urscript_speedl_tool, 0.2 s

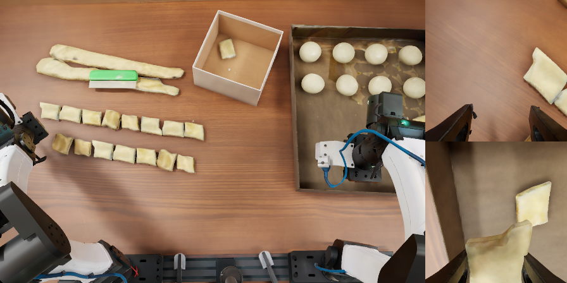R 315 822 189, 1 100 1, 8 -1 100, 40. L -469 838 290, -37 79 50, 80 0 60, 44. Camera 919, -1 96 29, 100 1 0

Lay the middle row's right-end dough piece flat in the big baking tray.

speedl(in_tool([-0.104, 0.002, 0.059, -0.01, 0.01, 0.00]), a=5) # right
rq_move(151) # right
speedl(in_tool([0.000, 0.000, 0.000, 0.00, 0.00, 0.00]), a=5) # left
rq_move(133) # left
